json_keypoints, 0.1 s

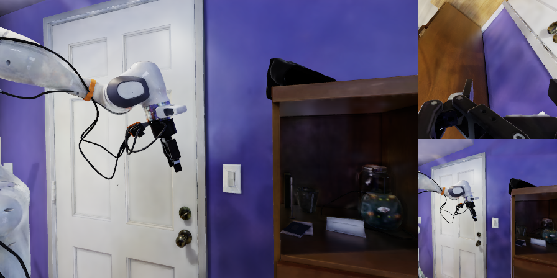R 376 -229 181, 24 -12 -96, 58 81 4, 88. Camera -150 -707 288, 84 55 -1, 55 -84 -1
{"arm": {"points": [347.0, -213.8, 296.5, 345.0, -272.6, 178.8, 407.7, -184.9, 183.4]}}

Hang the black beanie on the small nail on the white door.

{"arm": {"points": [342.3, -238.4, 354.9, 330.4, -288.7, 233.9, 418.2, -227.6, 247.9]}}
